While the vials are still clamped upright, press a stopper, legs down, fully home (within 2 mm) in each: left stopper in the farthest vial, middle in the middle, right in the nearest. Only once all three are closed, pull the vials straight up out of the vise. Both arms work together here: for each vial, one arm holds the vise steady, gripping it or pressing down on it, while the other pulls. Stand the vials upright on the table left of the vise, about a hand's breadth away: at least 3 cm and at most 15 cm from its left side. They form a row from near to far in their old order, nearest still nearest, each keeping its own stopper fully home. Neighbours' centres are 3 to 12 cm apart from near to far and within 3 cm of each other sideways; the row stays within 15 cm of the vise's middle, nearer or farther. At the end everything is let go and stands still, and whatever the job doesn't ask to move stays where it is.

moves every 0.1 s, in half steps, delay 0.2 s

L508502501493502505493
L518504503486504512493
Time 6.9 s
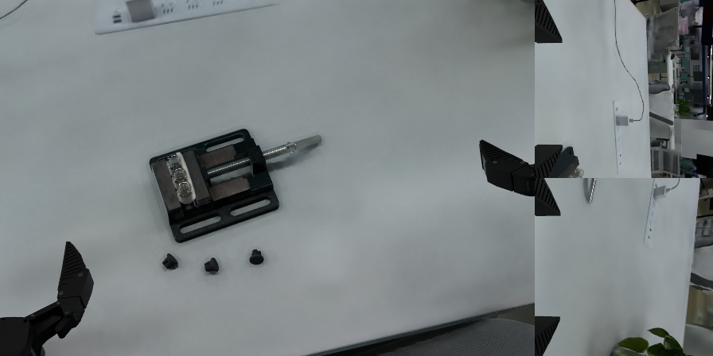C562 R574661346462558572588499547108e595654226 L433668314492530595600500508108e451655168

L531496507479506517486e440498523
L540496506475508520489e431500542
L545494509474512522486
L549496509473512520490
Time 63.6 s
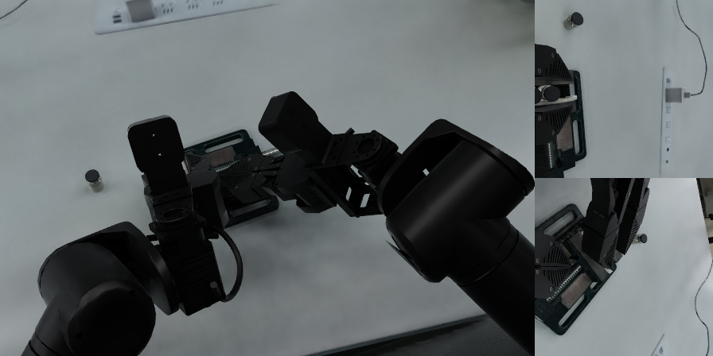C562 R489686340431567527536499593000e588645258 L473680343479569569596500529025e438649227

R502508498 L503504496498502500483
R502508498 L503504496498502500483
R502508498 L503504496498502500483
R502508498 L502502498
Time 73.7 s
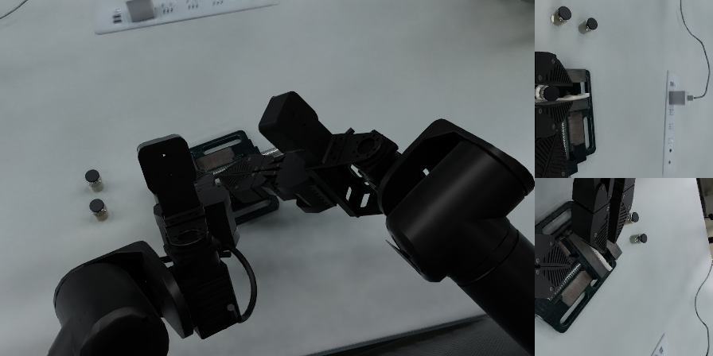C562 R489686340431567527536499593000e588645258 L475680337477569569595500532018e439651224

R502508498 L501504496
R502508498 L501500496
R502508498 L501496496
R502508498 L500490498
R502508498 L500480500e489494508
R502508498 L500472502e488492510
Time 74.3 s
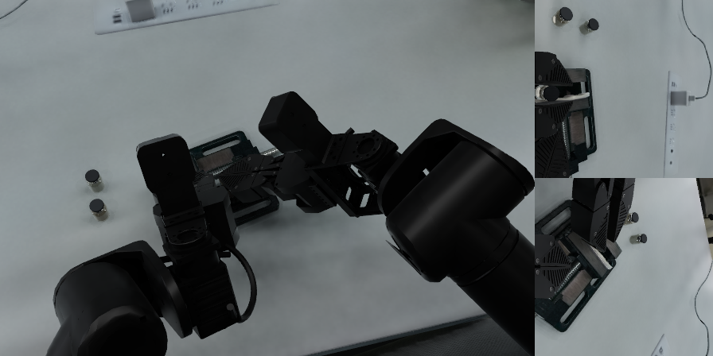C562 R488686340430566527536499593000e588645258 L475680337477570568595501532018e439651224

R502508498 L499466504
R502508498 L499470506
R502508498 L497472508
R502508498 L497478506
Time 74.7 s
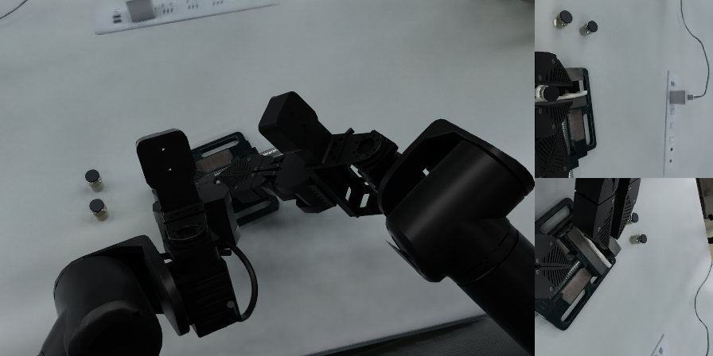C562 R488686340430566527536499593000e588645258 L475677336477570567595501531018e438650225

R502504498 L499478506
R502502498 L499476506
R502500498 L497472508
L497478506
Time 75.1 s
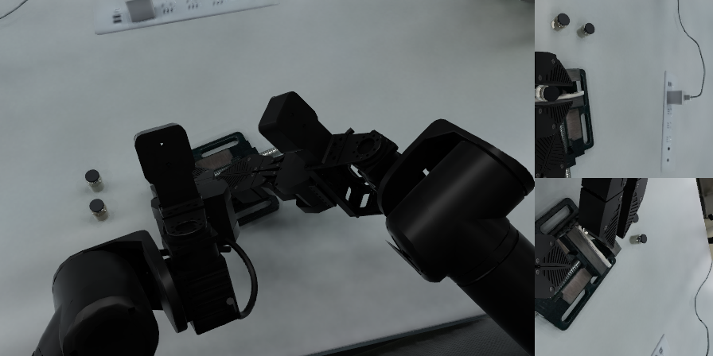C562 R488686340431567527536499593000e588645258 L475675336477570567595501531018e438650226

L497486506
L499490506
L497490506
L497490506
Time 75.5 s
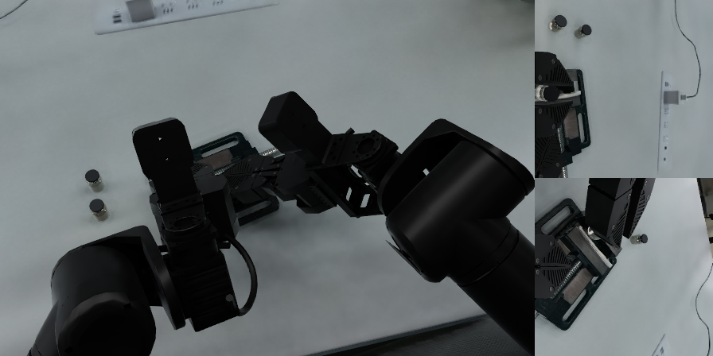C562 R489686340431567527536500593000e588645258 L475673336477570567595501532018e438650227

L497490506
L499492504
L500494502
hold
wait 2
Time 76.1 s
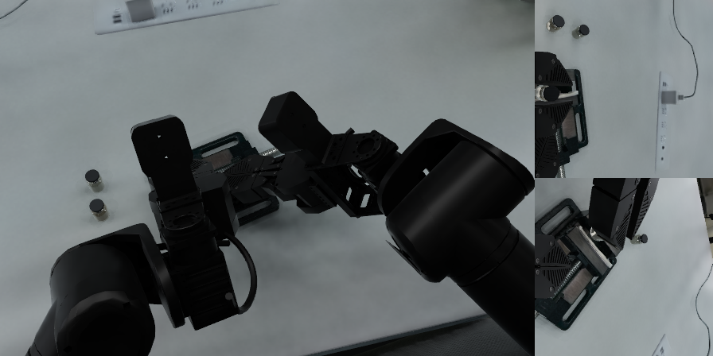C562 R489686340431567527536500593000e588645258 L475672337477570568595501532018e438650227

hold
L485494494
L470488485
L447500476
L438514468
L450518472
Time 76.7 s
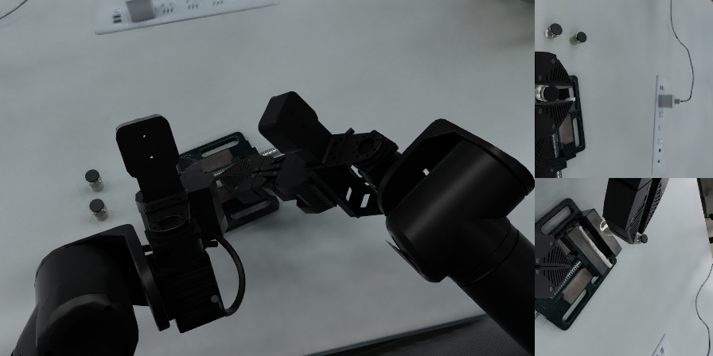C562 R489686340431567527536500593000e588645258 L472670336477569568595500532018e436649226

L454522473
L448530470
L446532470e474504447
L457536475e485506451
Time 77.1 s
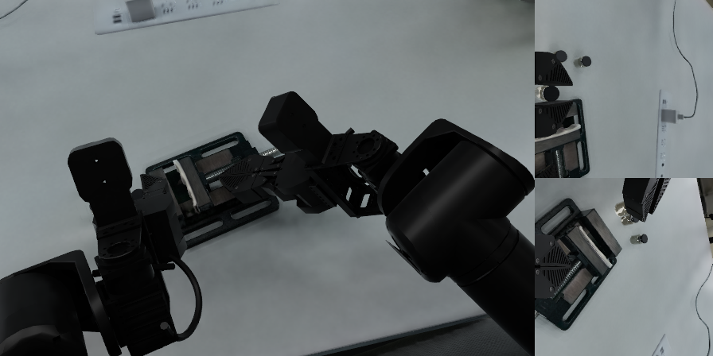C562 R489686340431567527536500593000e588645258 L460672330477569569595500532018e427649217

L467538479
L470538481
L478530485
L486522488
